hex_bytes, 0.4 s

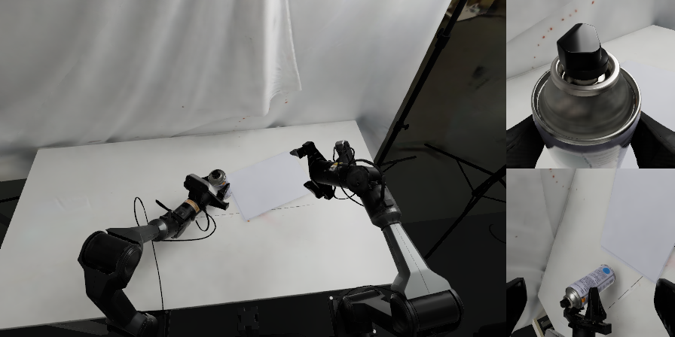R 126 671 456, -48 66 58, 41 75 -52, 99. L -130 828 508, 49 30 82, 85 3 -52, 60. Camera 975, -1 83 56, 100 2 0

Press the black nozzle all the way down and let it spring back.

8008008008008008090117867F380B8067A57E6CF2
